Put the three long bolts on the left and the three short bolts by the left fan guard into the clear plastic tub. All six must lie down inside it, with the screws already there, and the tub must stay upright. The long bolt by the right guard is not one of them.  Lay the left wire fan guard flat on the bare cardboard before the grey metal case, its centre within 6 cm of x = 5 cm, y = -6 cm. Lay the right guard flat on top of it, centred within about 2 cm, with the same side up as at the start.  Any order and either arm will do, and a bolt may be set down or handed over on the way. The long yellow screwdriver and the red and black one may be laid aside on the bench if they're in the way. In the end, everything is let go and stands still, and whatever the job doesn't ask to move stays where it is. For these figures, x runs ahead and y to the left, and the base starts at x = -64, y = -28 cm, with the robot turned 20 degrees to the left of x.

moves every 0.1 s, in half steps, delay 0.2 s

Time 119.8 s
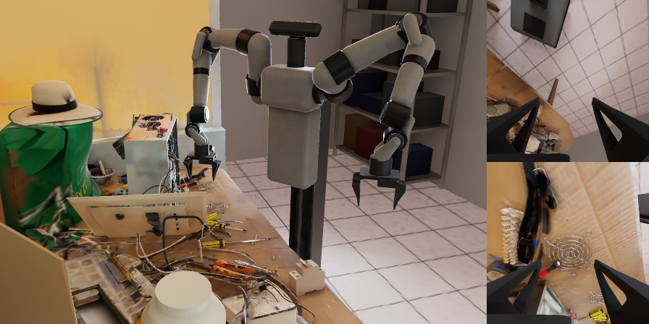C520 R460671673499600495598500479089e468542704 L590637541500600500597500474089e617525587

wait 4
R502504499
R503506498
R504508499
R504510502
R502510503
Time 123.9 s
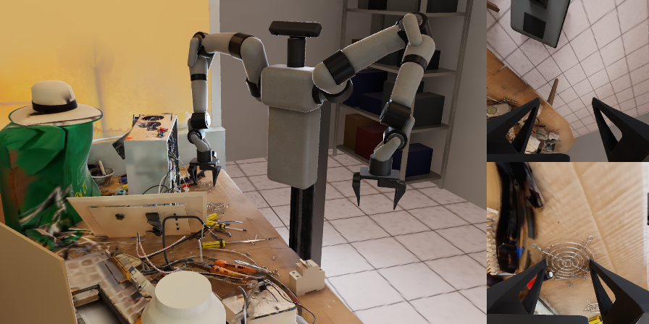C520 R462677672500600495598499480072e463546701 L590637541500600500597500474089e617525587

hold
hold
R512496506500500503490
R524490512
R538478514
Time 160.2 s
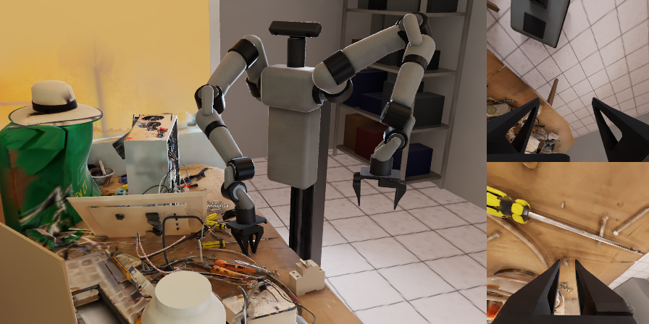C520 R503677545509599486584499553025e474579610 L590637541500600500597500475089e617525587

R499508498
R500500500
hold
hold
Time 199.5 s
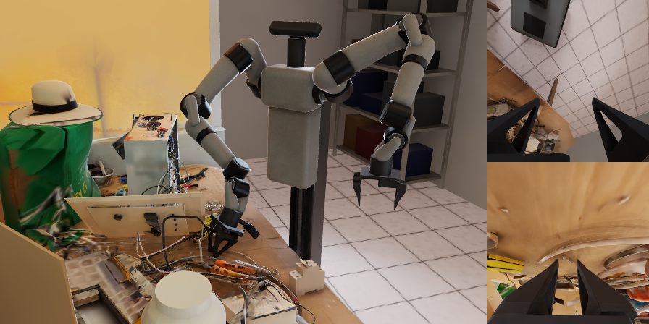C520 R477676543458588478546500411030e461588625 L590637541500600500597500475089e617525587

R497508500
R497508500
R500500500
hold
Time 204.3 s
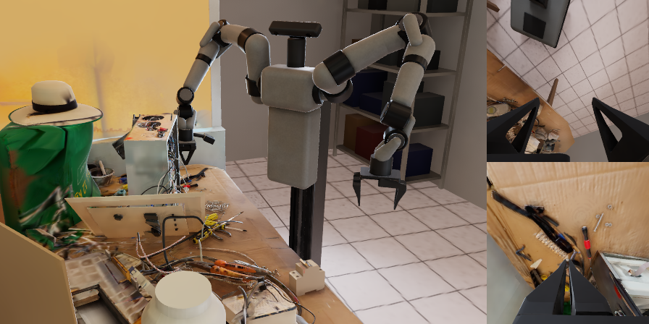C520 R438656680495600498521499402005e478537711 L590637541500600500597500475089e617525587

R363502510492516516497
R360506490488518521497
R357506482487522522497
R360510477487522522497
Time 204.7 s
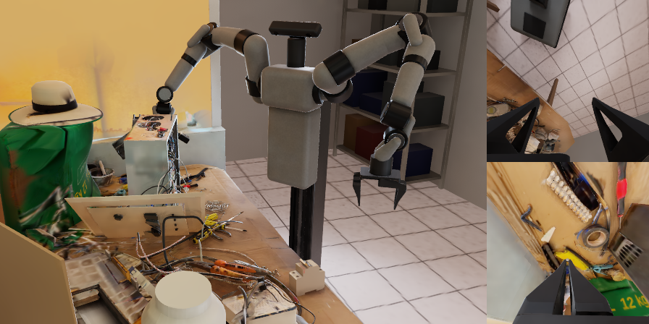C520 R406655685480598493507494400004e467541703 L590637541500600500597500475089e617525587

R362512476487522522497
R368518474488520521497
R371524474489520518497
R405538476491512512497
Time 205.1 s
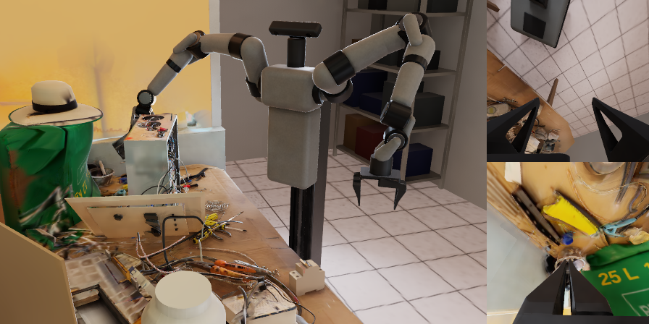C520 R377655683462592490492486401004e455550693 L590637541500600500597500475089e617525587

R436550478495504504497
R476542485
R498524487
R504508492
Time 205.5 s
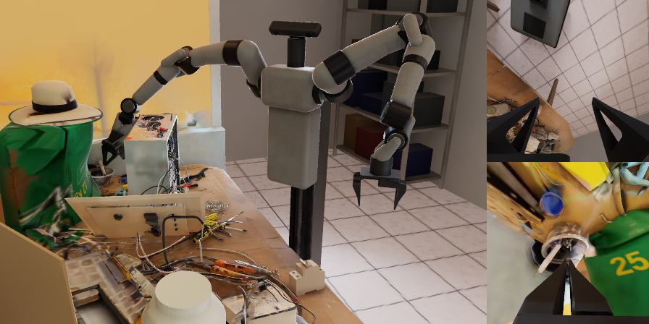C520 R364661680457590489488483402004e449559686 L590637541500600500597500475089e617525587

R501504494
R502504496
hold
hold
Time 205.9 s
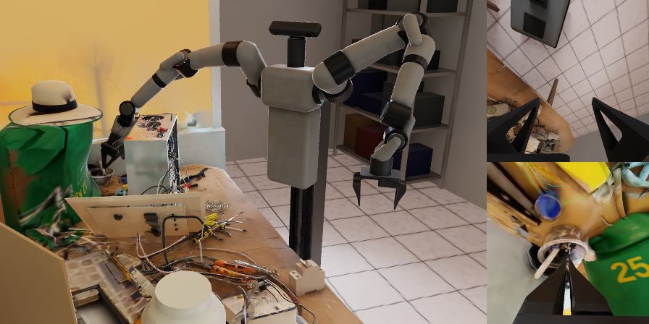C520 R365661680458590489489483402004e448562684 L590637541500600500597500475089e617525587

R492514499
R485528496
R486540495
R492546493
R498530494500500497514
R502516496500500497513
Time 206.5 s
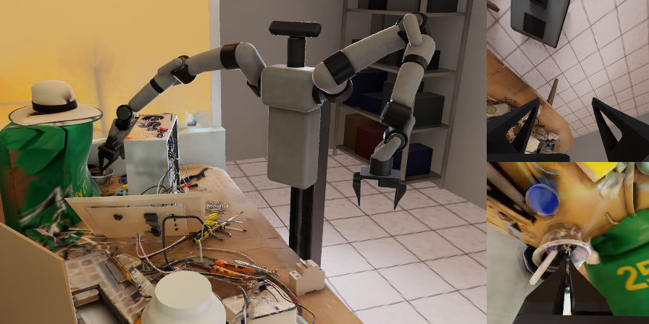C520 R361666679457590489489482402004e446567681 L590637541500600500597500475089e617525587

R502504499500500500511
hold
hold
hold
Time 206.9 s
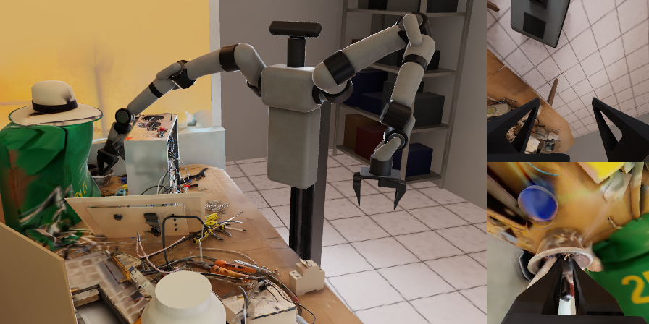C520 R361668678458590488489482402016e445570679 L590637541500600500597500475089e617525587

hold
R506478501
R513456500
R532442506504494495509
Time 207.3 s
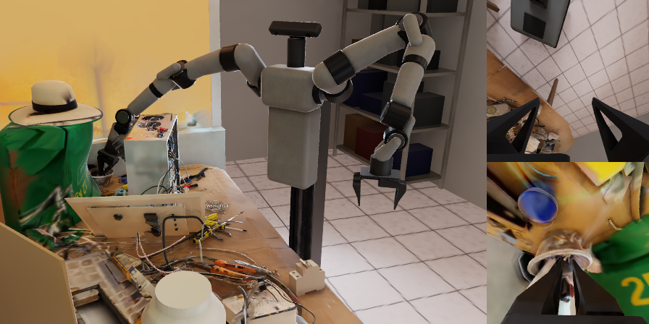C520 R363668678459590488489482402016e446567681 L590637541500600500597500475089e617525587

R551440515507490492509
R572452519512486489515
R576458518512484489511
R564462515510484490513
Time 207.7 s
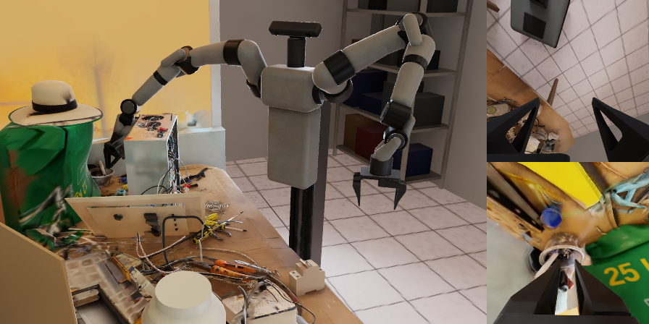C520 R376658680466594490497488401030e452554689 L590637541500600500597500475089e617525587

R555466514508486491508
R530480510504494495505
R509492506
R498498504
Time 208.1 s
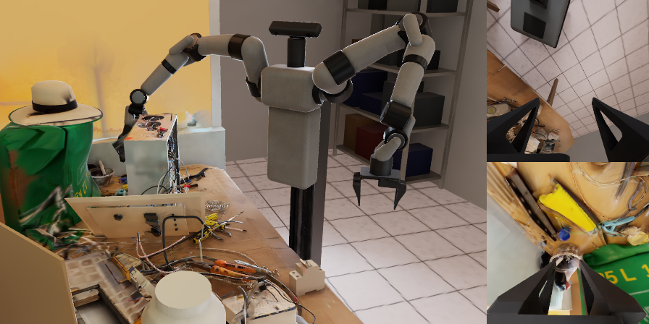C520 R385653681472596491503492400040e456547694 L590637541500600500597500475089e617525587

hold
hold
hold
hold
hold
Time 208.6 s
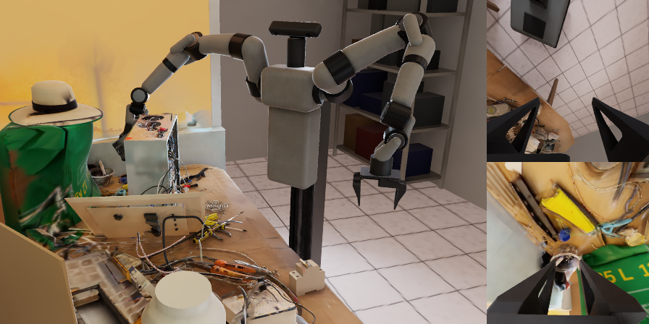C520 R385653681472596491503492400040e457547695 L590637541500600500597500475089e617525587

hold
hold
hold
hold
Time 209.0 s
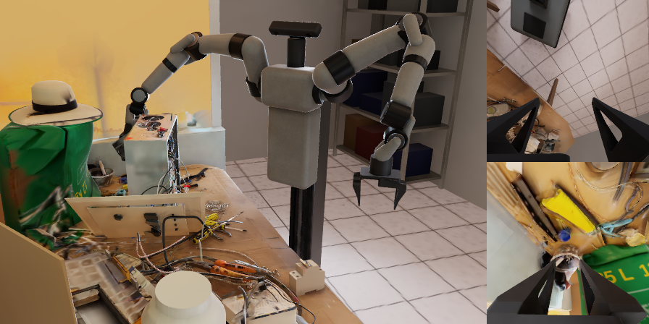C520 R385653682472596491503492400040e457547695 L590637541500600500597500475089e617525587

hold
hold
hold
hold
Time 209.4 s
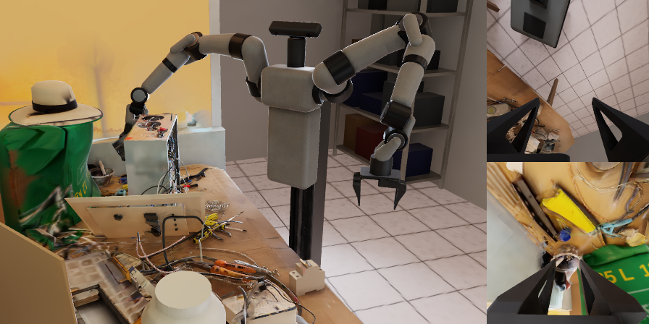C520 R385653682472596491503492400040e457547695 L590637541500600500597500475089e617525587

hold
hold
hold
hold
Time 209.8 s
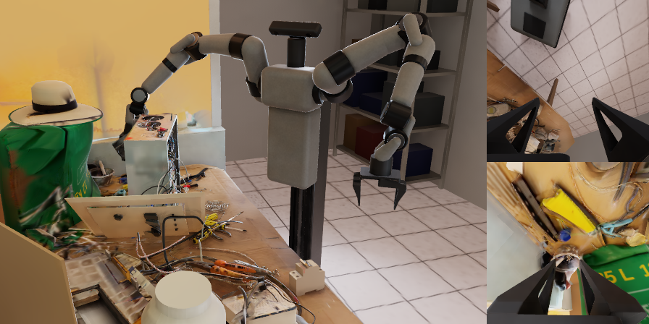C520 R385653682472596491503492400040e457547695 L590637541500600500597500475089e617525587

done
